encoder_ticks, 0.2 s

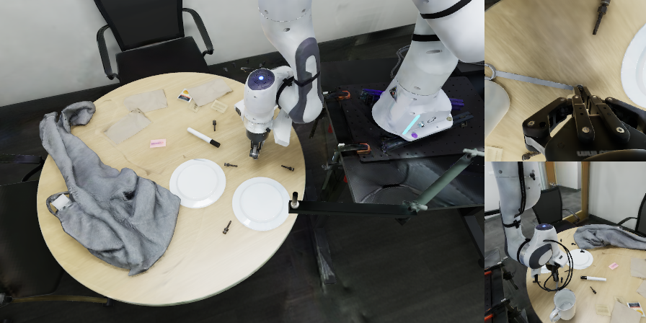R joints -8 50 -7 -136 -37 189 44, 402 -58 26, 0 0 -100, 35 94 0, 12. Camera 546 524 925, -9 -53 -85, -99 16 0
1960,2618,1967,501,1625,4197,2547,12

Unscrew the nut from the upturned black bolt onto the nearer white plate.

1933,2620,1959,527,1446,4185,2320,0
